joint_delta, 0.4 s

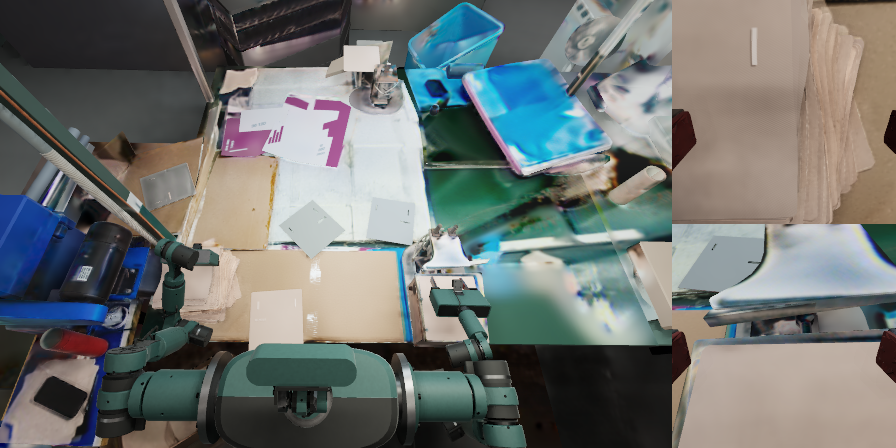R joints 89 -82 64 148 -16 -96 -159, 322 -420 203, 79 0 -61, -1 -100 -2, 86. L joints -108 -88 108 -128 -4 133 -21, 403 414 130, 21 0 -98, 1 -100 0, 86. Camera 18 -36 1186, 46 -2 -89, 1 -100 2

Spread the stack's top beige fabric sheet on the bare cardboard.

L492497496509492517499500
